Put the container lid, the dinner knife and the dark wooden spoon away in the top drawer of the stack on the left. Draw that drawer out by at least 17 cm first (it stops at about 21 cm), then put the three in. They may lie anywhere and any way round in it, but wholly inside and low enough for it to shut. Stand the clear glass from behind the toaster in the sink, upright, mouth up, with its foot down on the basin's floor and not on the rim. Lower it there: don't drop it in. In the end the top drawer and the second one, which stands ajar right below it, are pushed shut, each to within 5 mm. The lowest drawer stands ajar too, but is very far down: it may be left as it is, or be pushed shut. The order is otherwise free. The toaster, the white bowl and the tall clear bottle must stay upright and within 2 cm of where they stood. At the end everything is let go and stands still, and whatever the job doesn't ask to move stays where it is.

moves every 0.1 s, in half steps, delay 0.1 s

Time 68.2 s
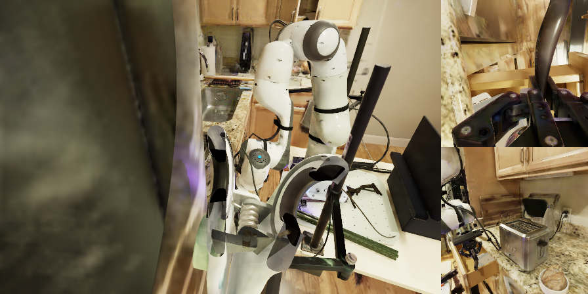C534 R519693400488597520591519464013e561531432

R460558365484494513490
R459562369484496513490
R457568381484504510490
R455572390485510506490
R453580406484522500490
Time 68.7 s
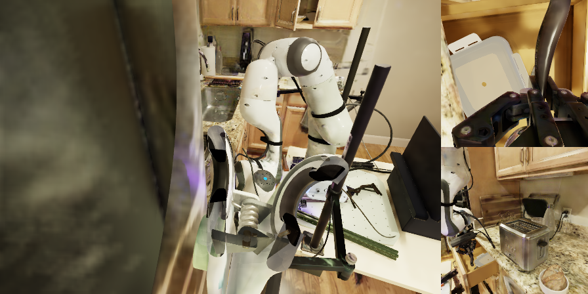C534 R513702374479597508591523464013e547543426

R450586419485530496490
R449592433486540492490
R450596441484546487490
R456596452488546486490
R464594458490542487490
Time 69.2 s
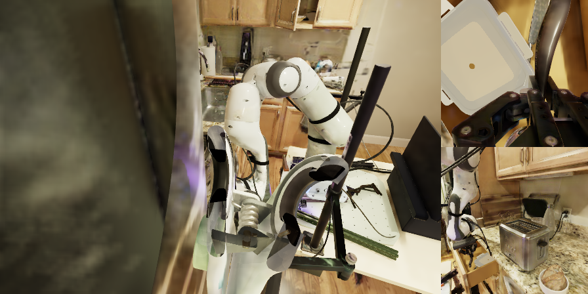C534 R504716361484599502581514444013e535559422

R477584471493530489490
R488574483498518493490
R496548492498512496490
R498526496500508497490
R498508499
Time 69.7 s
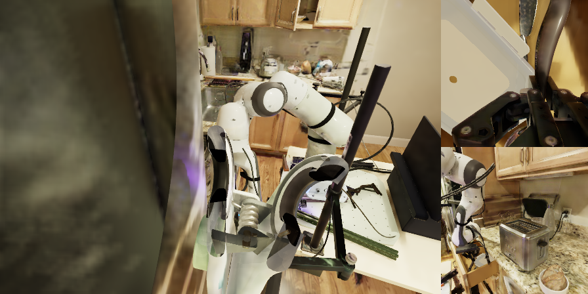C534 R502728357489599500575509434013e529571421

hold
R497498503
R500498503
R502498504
R502496504
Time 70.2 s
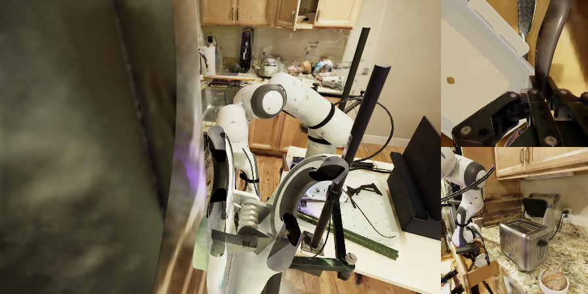C534 R501728356489599500574508433013e529573420

R500496503
R499494504
R499494504
R499494504
R500494503
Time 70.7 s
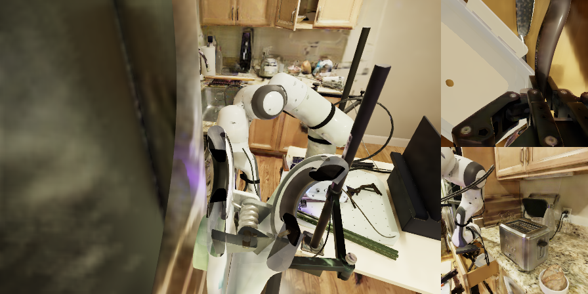C534 R501729357489599501574508433013e529573420

R502494501
R503496503
R505498504
R505500504
R506500505
R505500504
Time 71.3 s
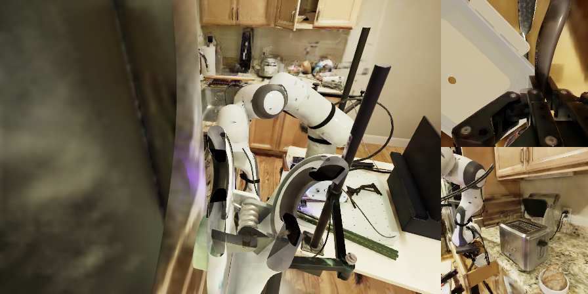C534 R501728357489599501574509433013e529572419

R503498503
hold
hold
hold
hold
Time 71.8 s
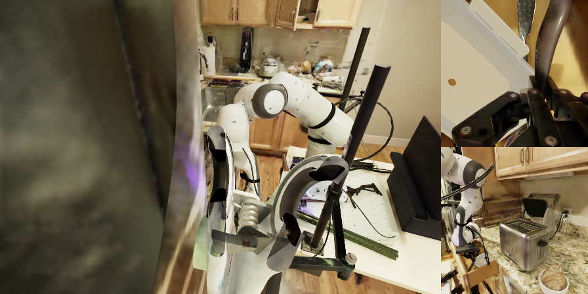C534 R501728357489599501574509433013e529572419

hold
hold
R500502500500500500514
R500502500500500500508
R500502500500500500508
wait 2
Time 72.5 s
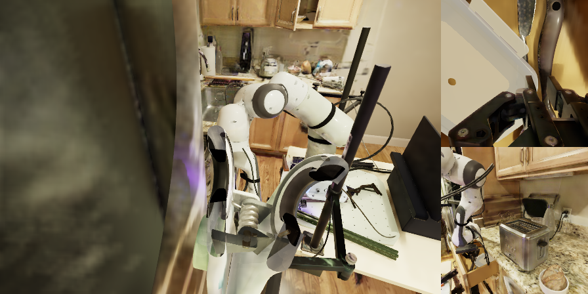C534 R501728357489599501574509433021e529572419

hold
hold
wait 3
R503480500
R503460500
R520428501497500503500
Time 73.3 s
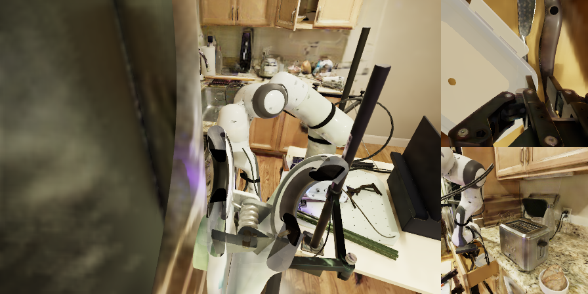C534 R501727357489599501574509433021e531569420

R537402502496500505500
R561388508497502507491
R576382515495502509491
R584382516496502512488
R587382519496502512495
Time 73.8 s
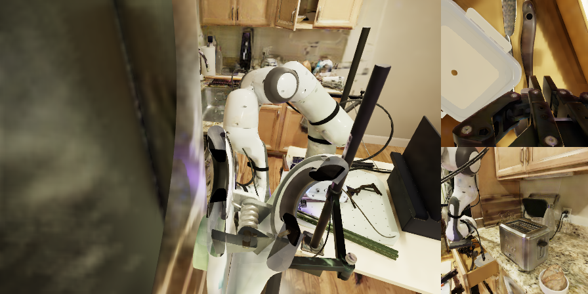C534 R511711356486599498572509431012e538556420

R587388519496502512490
R587392516496500512495
R588416512497500507494
R590438506497500503500
R585474499497498497500
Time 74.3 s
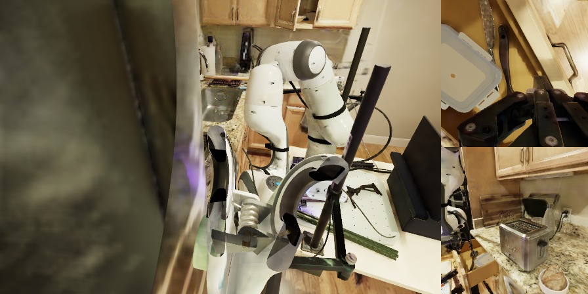C534 R528696357483598495570509429001e551541420

R582500491498498493500
R558530488496498492500
R538548484498498493500
R511566486497498495500
R490582487
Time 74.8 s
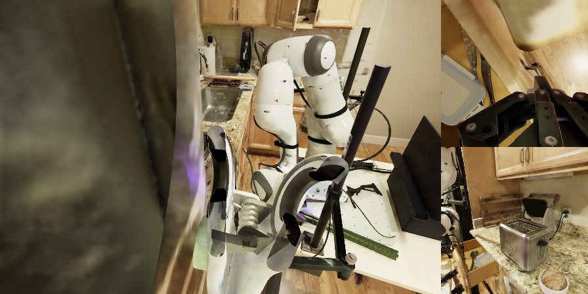C534 R540698358487599496570506429000e553540419

R469576488495508496500
R455566489496516499500
R448550491494522501500
R445536495493526502500
R432528505493536502500
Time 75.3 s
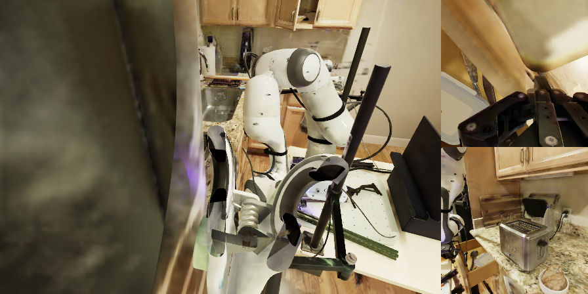C534 R536707360488599495562504422000e545546419

R419528514492546504500
R393530527491556505500
R375534538491564508500
R367540547494566511500
R369548551496568512500
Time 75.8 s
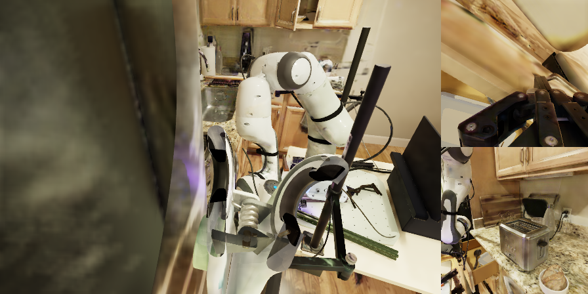C534 R524710365486599495531500405000e542550422

R376558555501566518500
R384566555505564522500
R395574554510558529500
R500500500500500500500
R500500500500500500500
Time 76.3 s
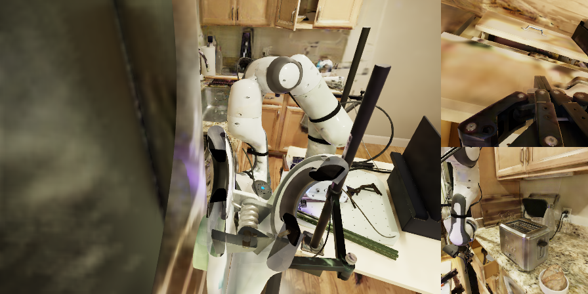C534 R513714375479598502501502400000e538553426

R506494489497494497500
R499494494
R498494493
R498494493
R488494496501504506500
R478496495501512511500
R466496501502522517500
R454498506504526521500
